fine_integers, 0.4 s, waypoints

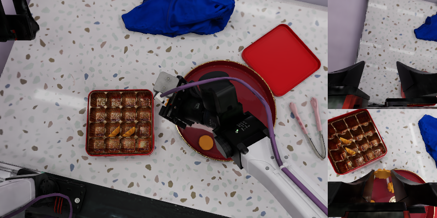R 299 32 106, 22 77 -60, 97 -20 10, 47. L 371 416 219, 68 15 -72, 22 -98 0, 89. Camera 145 19 735, 21 4 -98, 22 -97 1
29908,3206,10573,-18520,-15784,-10208,4699,37055,41605,21929,-28220,-3129,-11509,8920

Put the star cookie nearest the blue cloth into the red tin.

28418,9105,14796,-17915,-11189,-13820,3100,37057,41603,21926,-28240,-3114,-11481,8920
